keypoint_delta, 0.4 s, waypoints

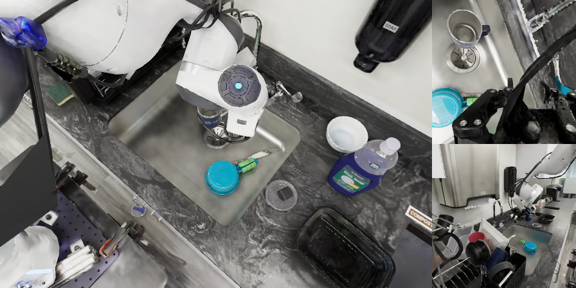R 109 663 461, 21 85 48, 83 -41 36, 44. Camera 773, 0 89 45, 100 1 0

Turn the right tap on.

R605474536533510457513511469
